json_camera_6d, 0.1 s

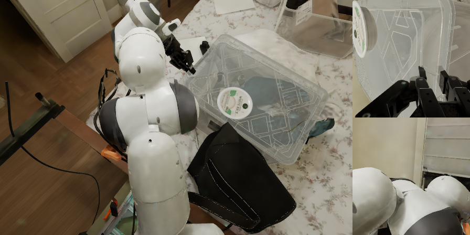R 63 -198 847, 65 65 40, -52 -1 86, 22. Camera 965, 0 -42 -91
{"arm": {"position": [0.063, -0.198, 0.847], "rotation": [-0.562, 0.758, -0.329, -0.516, -0.011, 0.856], "gripper": 0.022}}

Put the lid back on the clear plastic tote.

{"arm": {"position": [0.055, -0.202, 0.864], "rotation": [-0.570, 0.746, -0.345, -0.560, -0.045, 0.827], "gripper": 0.000}}
